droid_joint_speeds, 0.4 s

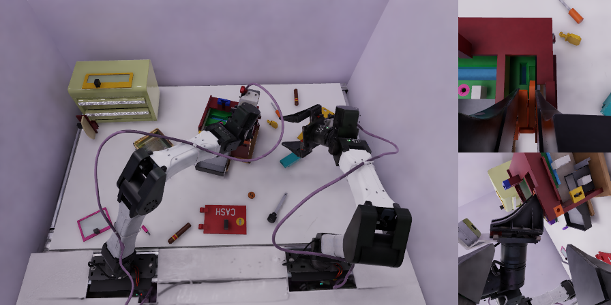R joints -7 76 55 -18 -41 73, 354 -212 224, 66 57 -49, -48 -17 -86, 87. L joints -50 123 102 -15 -27 -18, 431 -91 154, 82 -26 -51, -30 -95 1, 19. Camera -156 -6 958, 51 -3 -86, -4 -100 1

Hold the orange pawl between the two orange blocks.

[0.00, 0.00, 0.00, 0.00, 0.00, 0.00, 0.00, 0.00, 0.00, 0.00, 0.00, 0.00, 0.00, 1.00]
